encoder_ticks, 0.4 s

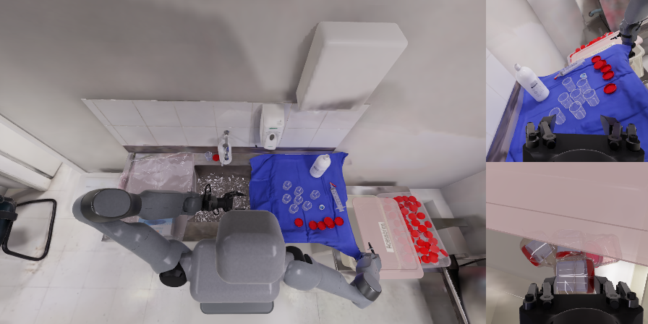R joints 81 -30 -151 42 123 -28 -2, 103 -799 107, 28 -18 -94, -94 -27 -22, 54. L joints 87 61 -45 -140 -68 -24 -7, 291 -43 628, 18 -86 -48, -88 7 -46, 68. Camera -20 -11 1637, 47 -2 -88, 0 -100 2
2969,1712,333,2525,3448,1728,2028,54,3042,2747,1534,452,1273,1771,1967,68

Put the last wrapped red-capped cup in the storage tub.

3019,1685,347,2485,3386,1707,2024,52,3042,2747,1534,452,1273,1771,1967,69
